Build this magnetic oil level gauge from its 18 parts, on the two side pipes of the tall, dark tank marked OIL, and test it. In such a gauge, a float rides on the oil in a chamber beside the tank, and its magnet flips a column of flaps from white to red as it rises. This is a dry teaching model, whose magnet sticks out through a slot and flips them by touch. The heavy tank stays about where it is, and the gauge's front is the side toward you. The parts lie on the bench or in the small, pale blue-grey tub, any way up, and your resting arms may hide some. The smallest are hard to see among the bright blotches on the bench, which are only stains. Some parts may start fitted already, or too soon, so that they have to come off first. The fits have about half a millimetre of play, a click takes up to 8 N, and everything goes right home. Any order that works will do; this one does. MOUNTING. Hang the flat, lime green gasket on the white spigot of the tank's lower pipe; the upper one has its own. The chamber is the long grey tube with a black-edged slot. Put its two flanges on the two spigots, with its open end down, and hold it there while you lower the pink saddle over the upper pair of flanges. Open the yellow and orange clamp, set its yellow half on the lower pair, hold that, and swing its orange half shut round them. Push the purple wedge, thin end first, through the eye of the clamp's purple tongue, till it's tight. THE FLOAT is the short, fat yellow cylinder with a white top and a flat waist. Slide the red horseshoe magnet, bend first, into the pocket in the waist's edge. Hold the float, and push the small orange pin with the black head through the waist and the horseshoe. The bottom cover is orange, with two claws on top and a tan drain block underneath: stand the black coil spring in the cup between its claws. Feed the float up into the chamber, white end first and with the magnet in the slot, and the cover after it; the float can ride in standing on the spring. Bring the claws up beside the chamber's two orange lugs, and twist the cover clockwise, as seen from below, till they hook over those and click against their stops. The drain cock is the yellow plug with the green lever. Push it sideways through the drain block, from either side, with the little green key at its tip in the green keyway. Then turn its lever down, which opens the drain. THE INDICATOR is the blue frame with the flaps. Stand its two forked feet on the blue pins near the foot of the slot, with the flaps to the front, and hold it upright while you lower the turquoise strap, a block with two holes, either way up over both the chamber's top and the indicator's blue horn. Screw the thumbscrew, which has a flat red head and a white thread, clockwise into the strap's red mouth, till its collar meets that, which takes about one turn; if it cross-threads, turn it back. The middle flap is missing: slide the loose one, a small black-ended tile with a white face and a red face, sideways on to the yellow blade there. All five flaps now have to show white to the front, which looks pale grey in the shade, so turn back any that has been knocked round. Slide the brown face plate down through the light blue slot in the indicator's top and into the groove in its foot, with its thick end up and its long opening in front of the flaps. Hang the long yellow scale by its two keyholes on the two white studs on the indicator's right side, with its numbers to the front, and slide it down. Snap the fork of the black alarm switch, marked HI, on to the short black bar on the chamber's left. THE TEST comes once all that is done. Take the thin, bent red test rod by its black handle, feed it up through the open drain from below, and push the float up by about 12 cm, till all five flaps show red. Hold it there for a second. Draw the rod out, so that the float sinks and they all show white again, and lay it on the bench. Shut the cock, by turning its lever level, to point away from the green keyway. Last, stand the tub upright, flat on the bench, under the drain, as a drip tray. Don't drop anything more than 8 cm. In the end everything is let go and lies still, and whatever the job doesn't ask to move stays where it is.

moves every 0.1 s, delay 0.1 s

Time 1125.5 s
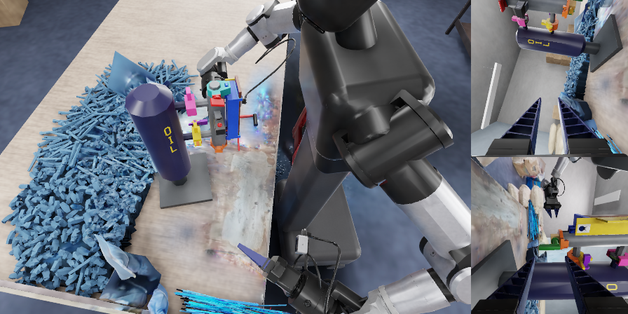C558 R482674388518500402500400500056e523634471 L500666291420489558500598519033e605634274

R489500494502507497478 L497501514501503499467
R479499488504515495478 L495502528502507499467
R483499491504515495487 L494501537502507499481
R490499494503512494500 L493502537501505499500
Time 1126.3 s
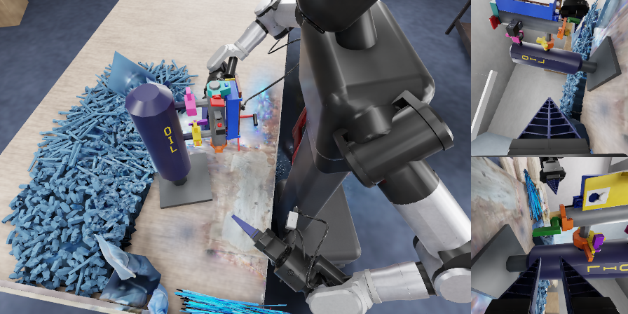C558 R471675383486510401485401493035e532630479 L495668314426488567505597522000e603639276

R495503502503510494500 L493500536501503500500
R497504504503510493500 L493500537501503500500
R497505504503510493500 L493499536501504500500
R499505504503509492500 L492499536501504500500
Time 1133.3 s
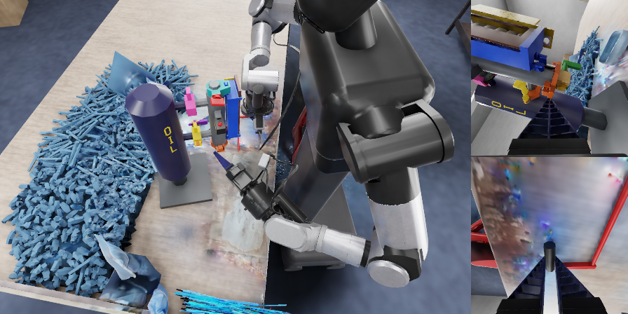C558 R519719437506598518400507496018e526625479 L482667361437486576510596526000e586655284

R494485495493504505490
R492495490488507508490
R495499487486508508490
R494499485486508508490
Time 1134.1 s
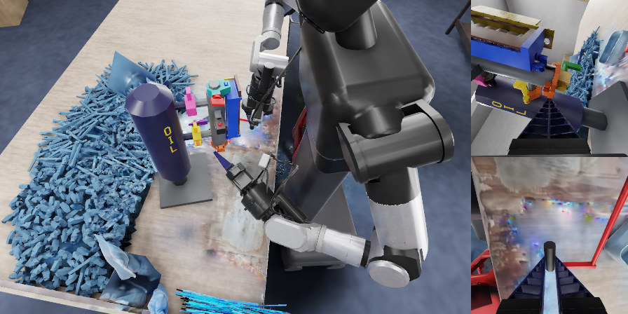C558 R514715423485597482402488517018e538616488 L482667361437486577510596526000e586655284

R495498468484505508490
R495498466484505508490
R497499465485505507490
R496499464485504507490
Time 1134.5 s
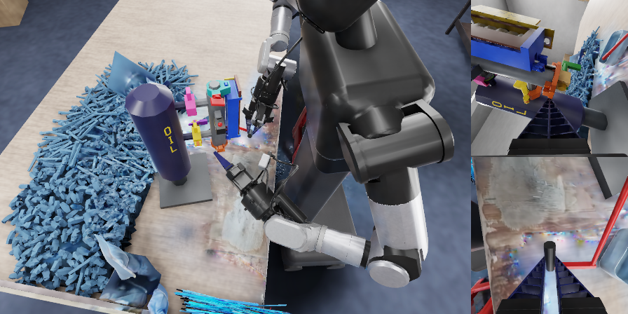C558 R512714409472588462406482528018e545619489 L482667360437486577510596526000e586655284

R498499477490502504490
R498499478491501503490
R495498469487502505490
R497499474489502504490e519517494
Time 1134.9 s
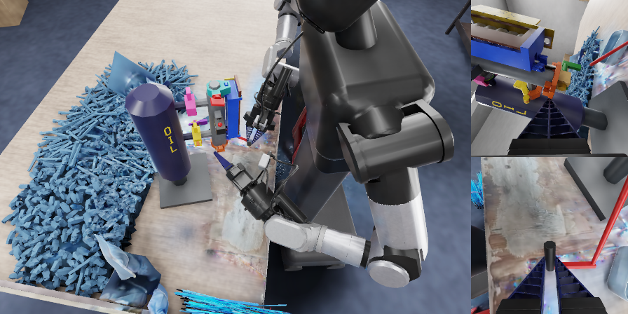C558 R511713396465578448408481533018e550626487 L482667360437486577510596526000e586655284

R498500477490501504490e519516493
R497499469487500505490
R499500475489500503490
R498500477489500503490
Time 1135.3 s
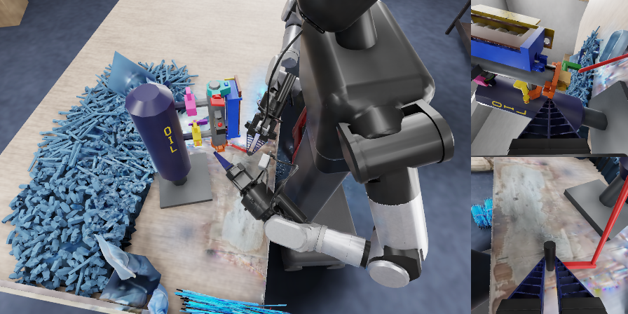C558 R511712385462566436409483536018e557633484 L482667360437486577510596526000e586655284

R498499470486499503490
R499500479490499502490
R499501482490498502490
R499500478487497502490
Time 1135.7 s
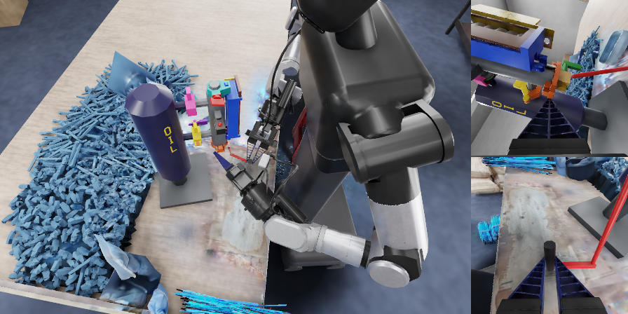C558 R511712375462553424408486537018e561638480 L482667360437486577510596526000e586655284

R499501483490498501490
R499502488491498501490
R500500487489497501490
R500502489491497500490
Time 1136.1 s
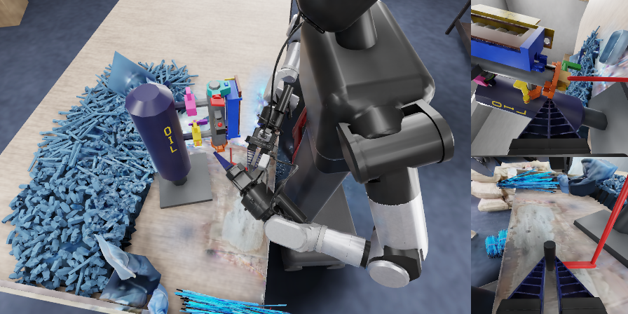C558 R512711368464540416407491535018e562642477 L482667360437486577510596526000e586655284

R499502494495498500490
R500501495491497500490
R502500494488495499490
R499503497491496499490
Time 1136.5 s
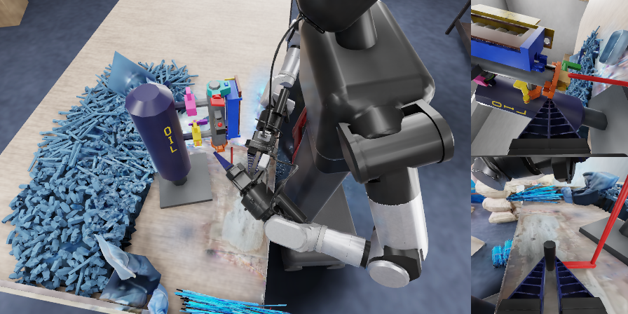C558 R512711365469528409405496531018e560645474 L482667360437486577510596526000e586655284

R497503498495497500490
R496504500496498500490
R494503500496498500490
R495504500497499500490
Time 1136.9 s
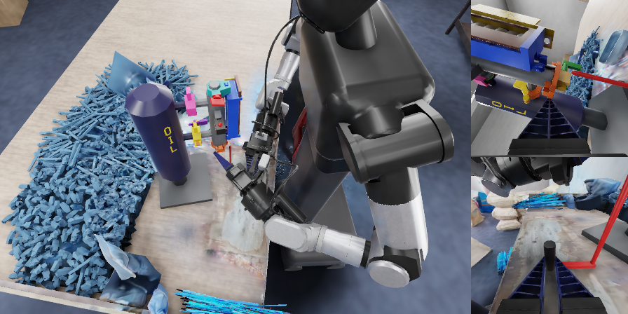C558 R511712364473520406404500527018e557648471 L482667360437486577510596526000e586655284

R497502500
hold
hold
hold
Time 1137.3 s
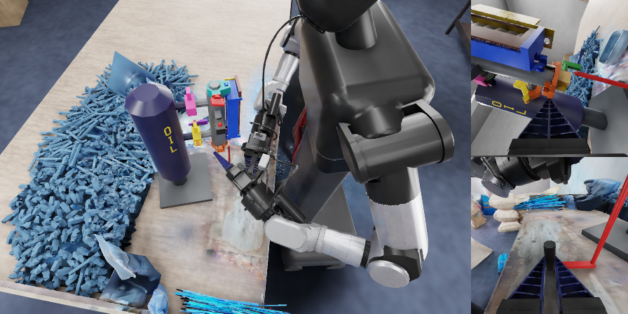C558 R511713364474518405404500527018e555649470 L482667360437486577510596526000e586655284

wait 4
R495502500
R491505501
R489504501
R491502500
R493500498
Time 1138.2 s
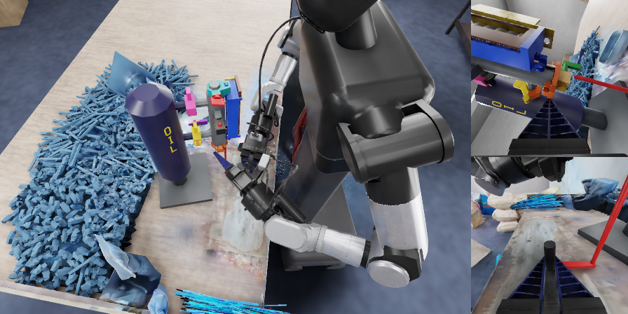C558 R506714364473518405404499527018e553649469 L482667360437486577510596526000e586655284

R497500498
R497501499
R496501499
R495501499
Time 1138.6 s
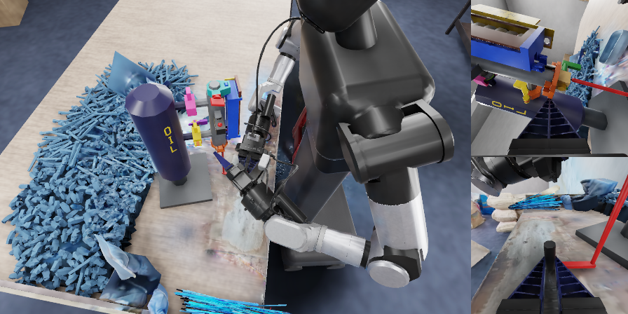C558 R504714364473518405404499527018e552650468 L482667360437486577510596526000e586655284

R495501499
R497501499
hold
hold
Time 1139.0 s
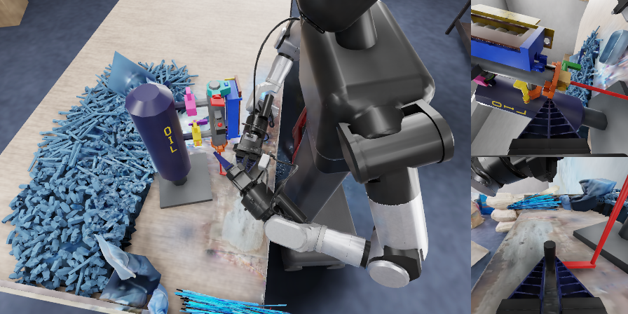C558 R503714363473518405404499527018e550650468 L482667360437486577510596526000e586655284

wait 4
R500498500500499499490
R500495500
R499494501
R500496501
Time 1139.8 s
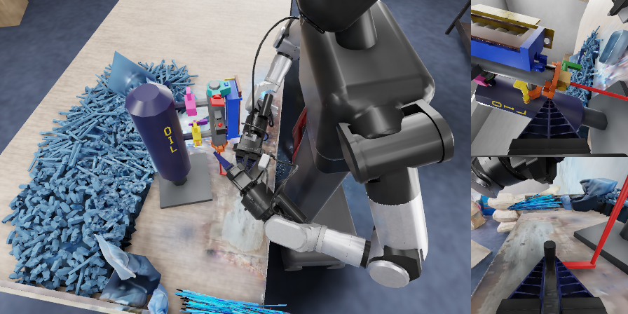C558 R503713363474518405403501526018e550649469 L482667360437486576510596526000e586655284

R500496501
R500494500
R500493500
R500495500
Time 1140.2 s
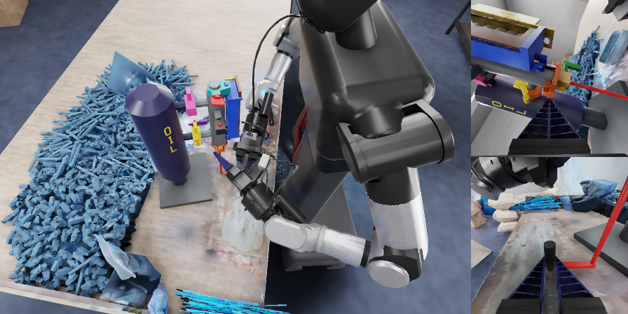C558 R503711363475519405403501526018e549648470 L482667360437486576510596526000e586655284

R499496501
R499495501
R499494501
R499496501
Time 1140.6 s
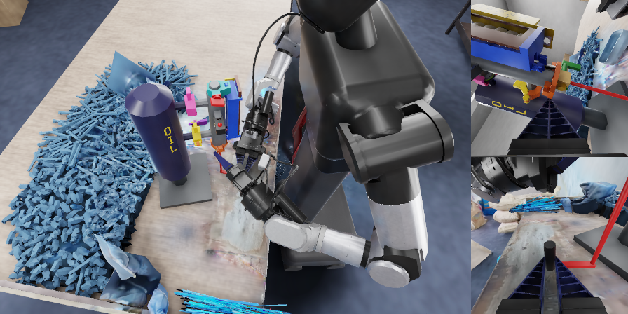C558 R503709363475518405403501526018e549647471 L482667360437486576510596526000e586655284

R499495501
R499494501
R499493501
R499495501
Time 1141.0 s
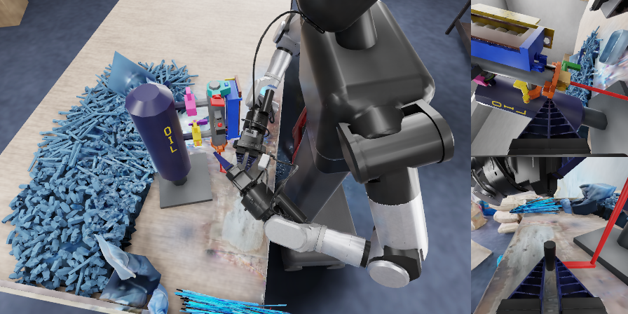C558 R503707363475519405403501526018e549646472 L482667360437486576510596526000e586655284

R499496501
R499495501
R499494501
R499495501
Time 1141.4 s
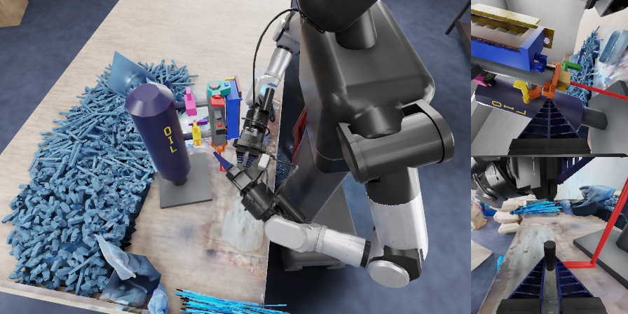C558 R503705363475518405403501526018e549645473 L482667360437486576510596526000e586655284

R499498501
hold
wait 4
R500489503500499501490
R501478503500497501490
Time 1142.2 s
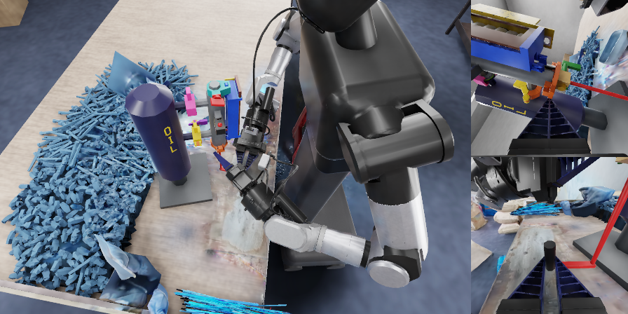C558 R503703364475519405403500526018e548643475 L482667360437486576510596526000e586655284

R501472502500496500490
R501472501499495500490
R501471501499495501490
R501471501499496501490
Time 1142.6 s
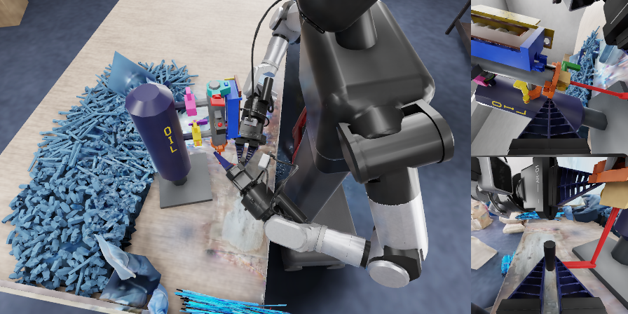C558 R503693365481519404402500520018e544636480 L482667360437486577510596526000e586655284

R501471501499496500490
R501472501500495500490
R501472501500496501490
R501471501500496501490
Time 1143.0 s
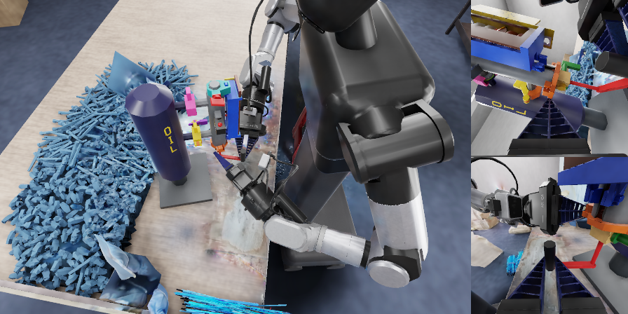C558 R504681366486519403401500514018e540627484 L482667360437486577510596526000e586655284

R500471501
R500472500
R500483499
R500494499
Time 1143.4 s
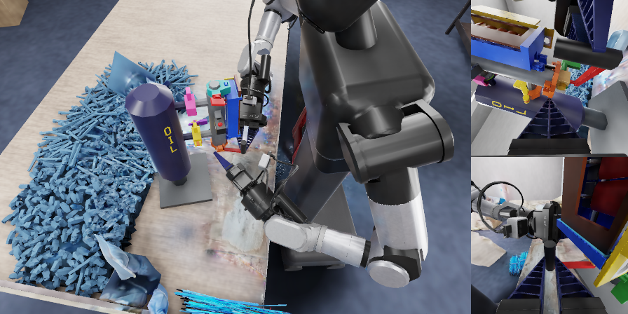C558 R504672366488519403401500512018e538621487 L482667360437486577510596526000e586655284

hold
hold
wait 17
R500510500
R500521500
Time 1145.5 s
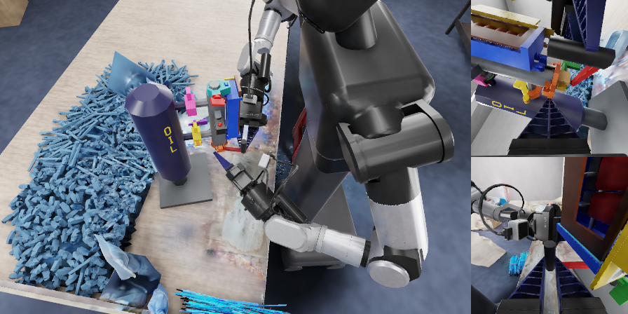C558 R504672366488518402401499512018e538622486 L482667360437486576510596526000e586655284

R500528501
R501528501500500499490
R501528501
R501528502500499499490
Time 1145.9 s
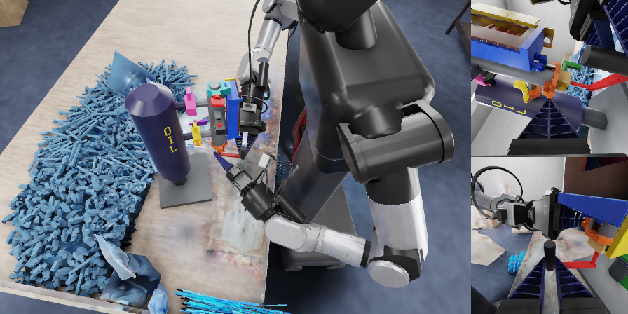C558 R504683366489518402401499511018e538628483 L482667360437486576510596526000e586654284

R501528502
R500528502
R501527501501499499490
R501528501
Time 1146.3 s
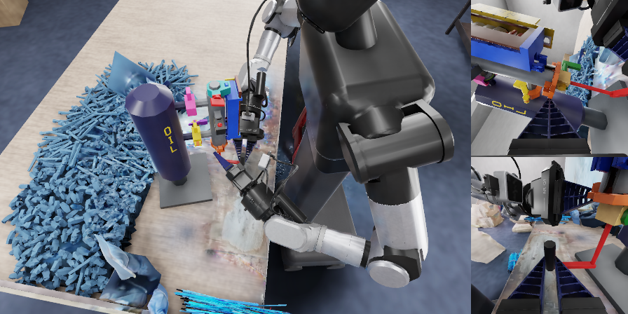C558 R504692366490517402401500510018e538634480 L482667360437486576510596526000e586655284

R500527501
R501527502
R501526502500499499490
R501522501
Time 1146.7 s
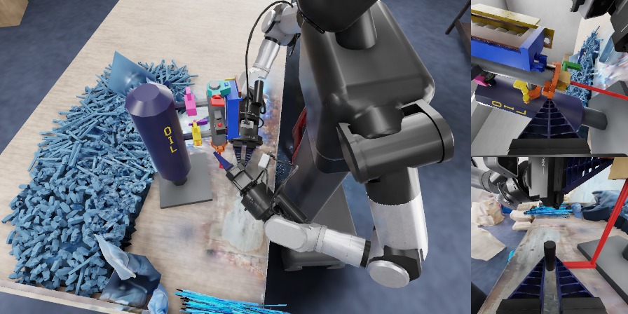C558 R504704366492517402400500508018e538640475 L482667360437486576510596526000e586655284

R500519502
R501511502
R501510502
R501510501
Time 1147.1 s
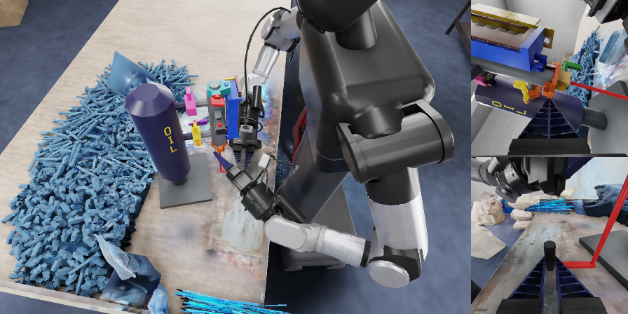C558 R504708367492517402400500508018e538643471 L482667360437486576510596526000e586655284

R501510501
R501509501
R502509501501499500490
R502508501
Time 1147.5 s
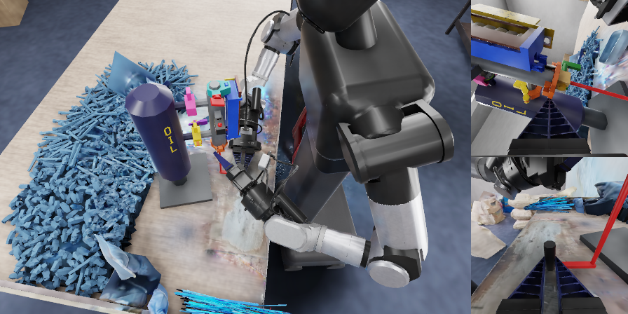C558 R504712367493518402400500508018e538645470 L482667360437486576510596526000e586655284

R501507501
R501506501
R501504501
R501502500
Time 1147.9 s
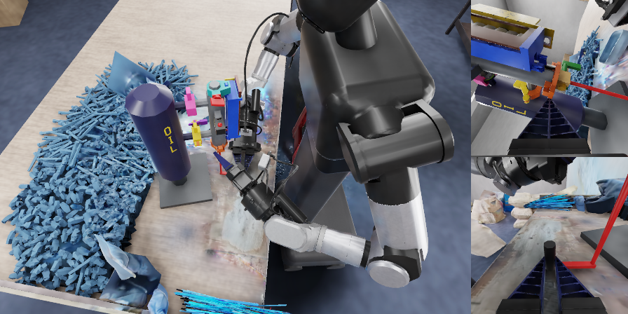C558 R504713367493518402400500507018e537646469 L482667360437486576510596526000e586655284

R502502500
R502502500
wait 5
R511500502
R522500504
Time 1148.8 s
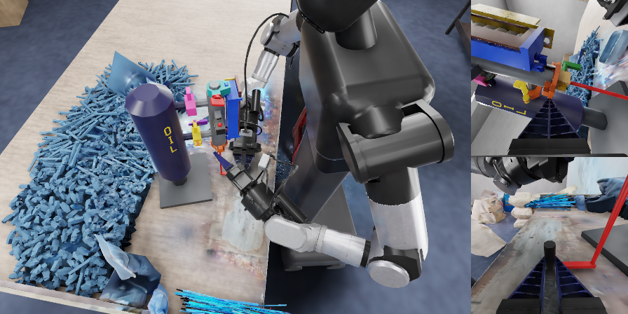C558 R506714367493518402400500507018e539645470 L482667360437486576510596526000e586655284

R521501503504504500490
R514500500507507502490
R508497500510509503490
R504497502513511502490
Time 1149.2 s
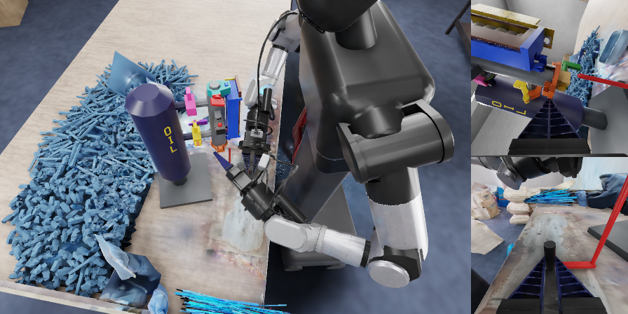C558 R512715368486526404401497514018e546644474 L482667360437486576510596526000e586655284

R501496507515511502490
R500495511515510501490
R498494517516508500490
R499494519516507500490
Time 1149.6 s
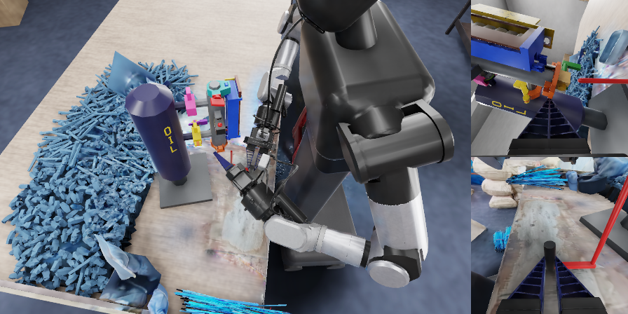C558 R512714372471546416404490527018e553639479 L482667360437486576510596526000e586655284

R499494524517506499490
R501494526517505497490
R499494531517504497490
R500494532517502497490
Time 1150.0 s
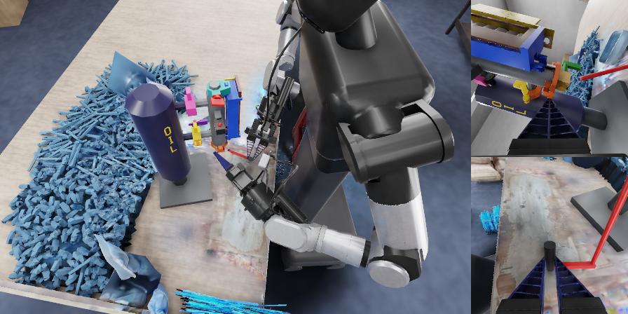C558 R512713385466569436407485533018e549631484 L482667360437486576510596526000e586655284

R499495535517501496490
R499495534516500495490
R499497523511499497490
R500498522510498498490e493490503
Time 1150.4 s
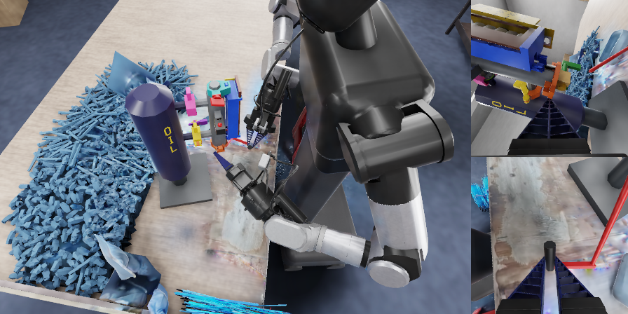C558 R511712398470583453406483530018e543624487 L482667360437486576510596526000e586655284

R502500532514498495490e492488503
R499498526511499497490
R498498524510498497490
R503500532513497494490
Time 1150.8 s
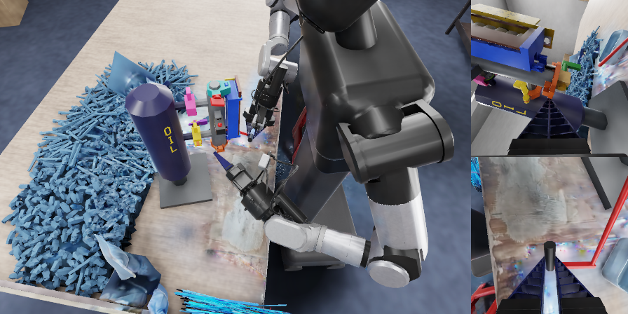C558 R513713409477592467404485525018e540620487 L482667360437486576510596526000e586655284

R500499525510497497490
R501500523510496496490
R505502531514494493490
R502502534516493493490
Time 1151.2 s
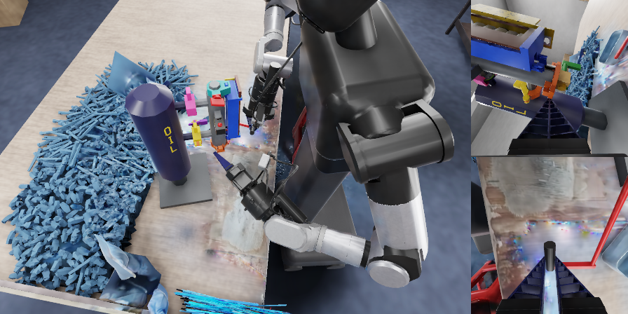C558 R515713421487598483402490516018e535617487 L482667360437486576510596526000e586655284

R504502532516493493490
R501501517509496496490
R502501513508495496490
R504502517511493494490
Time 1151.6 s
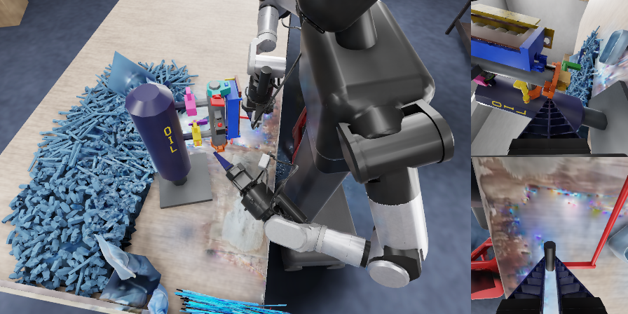C558 R517714431496600500400496506018e530618485 L482667360437486576510596526000e586655284

R502501512508495496490
R502501510509494495490
R506502511511492493490
R502502507508495496490
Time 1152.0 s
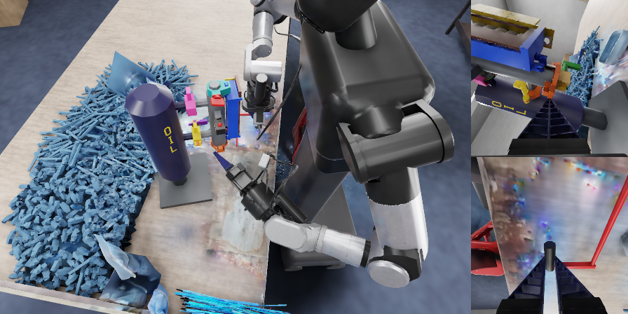C558 R519715435503599512400503498018e526620482 L482667360437486576510596526000e586655284

R500504504503498499490
R499506501
R500507500
R501506500501500499490
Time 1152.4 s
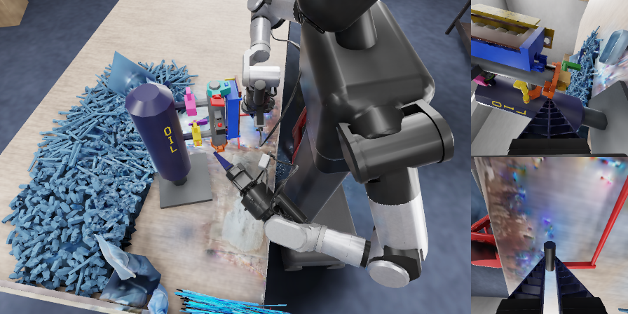C558 R519717436504598517400505495018e524623479 L482667360437486576510596526000e586655284

R501506500
R500506501
R500505501
R500503500
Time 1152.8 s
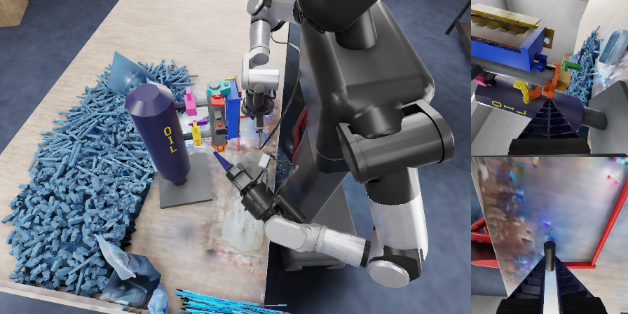C558 R519719437505598518400506495018e524625478 L482667360437486576510596526000e586655284

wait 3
R501500501
hold
R501500501500500499514
R501500501500500499509
R500500501500500500507
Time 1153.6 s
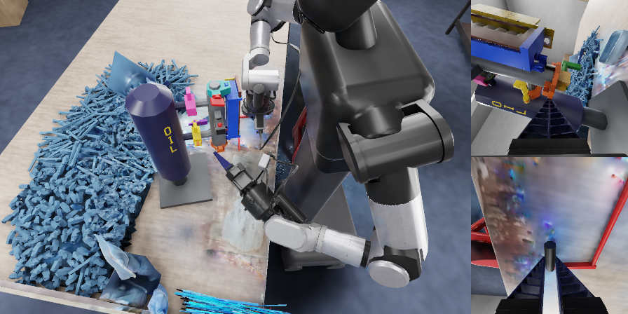C558 R520720437506598518400507495027e524625478 L482667360437486576510596526000e586655284

hold
hold
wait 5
R500488498
R499477496
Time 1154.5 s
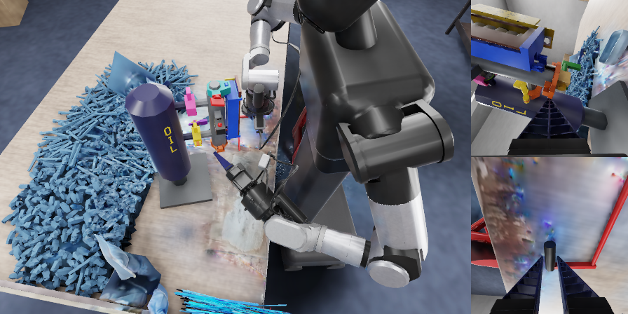C558 R520718437507598518400508495027e524624479 L482667360437486576510596526000e586655284

R491477491497500503500
R488483488493499505500
R486490485488498508500
R483495483485498510500
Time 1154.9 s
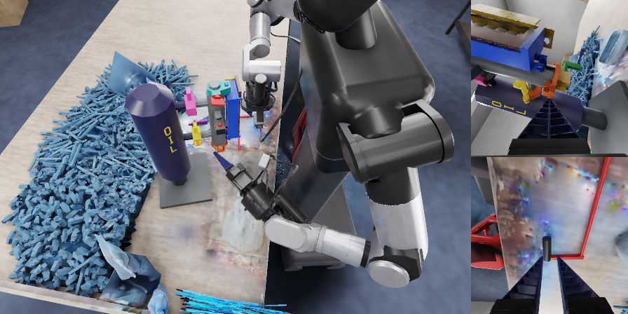C558 R517711433501599511400502493027e525619481 L482667360437486576510596526000e586655284

R484497483485497510500
R481497482485496511500
R481496482485495511506
R481494483486495511506
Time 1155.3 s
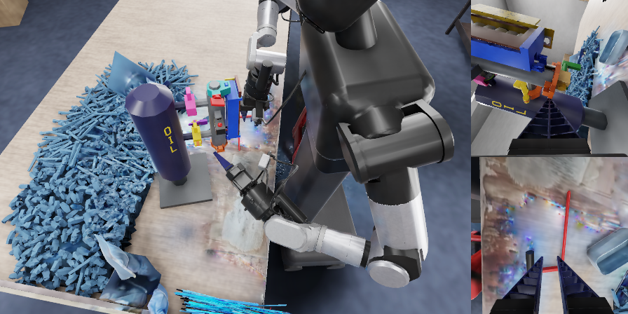C558 R508710424484597485402482489029e532611488 L482667360437486576510596526000e586655284

R480493483486494511509
R480493482486493511507
R479492485488494511510
R479490484488493511507
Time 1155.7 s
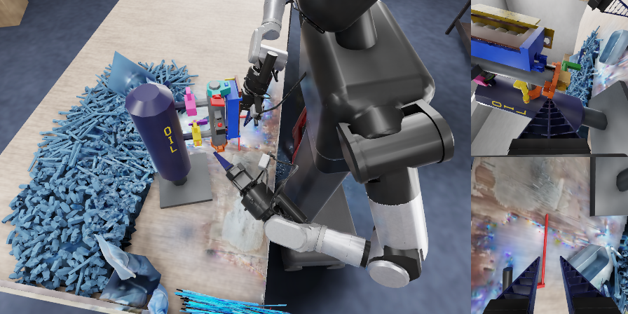C558 R500706416471588463408464485041e538606491 L482667360437486576510596526000e586655284

R478488484488492512510
R479487485489492512507
R480487485489492512510
R480486485489492512507
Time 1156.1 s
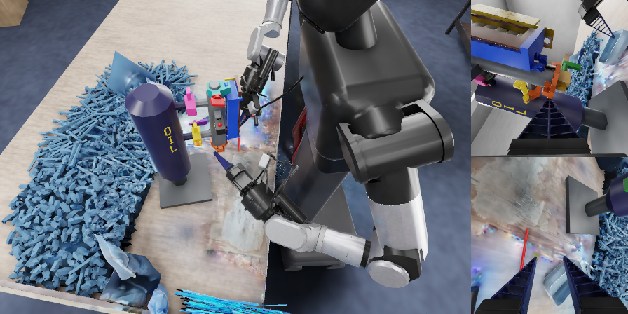C558 R491700408463574444418445482052e542606492 L482667360437486576510596526000e586655284

R481486485490491512500
R481485485490490513500
R482484486490491512500
R482484487490491512500
